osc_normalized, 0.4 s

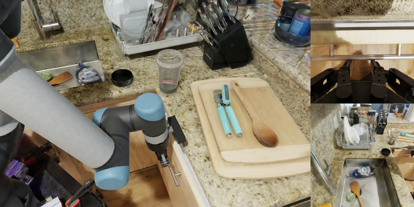R 416 -263 88, 11 -9 -99, -59 -81 1, 36. Camera 78 -483 782, 56 41 -72, 59 -80 0

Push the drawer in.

[-0.023, 0.016, 0.015, 0.000, 0.000, 0.000, 0.16]
